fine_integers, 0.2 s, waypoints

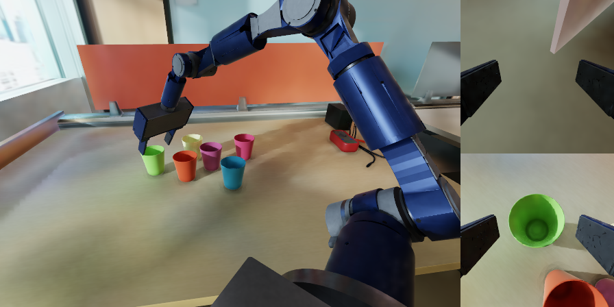R 664 -401 113, 57 -3 -82, -5 -100 0, 86. L 566 384 -516, 74 0 -67, 0 -100 -1, 86. Base. Head -53 28. Camera 89 -41 421, 53 -70 -47, -80 -60 0
66402,-40134,11350,29875,-803,9309,8600,56647,38373,-51596,-28683,67,-12666,8600,0,0,0,-9171,4878

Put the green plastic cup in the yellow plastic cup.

66703,-40168,10885,29872,-794,9310,8600,56660,38373,-51587,-28671,88,-12673,8600,-27,1,-2,-9143,4868
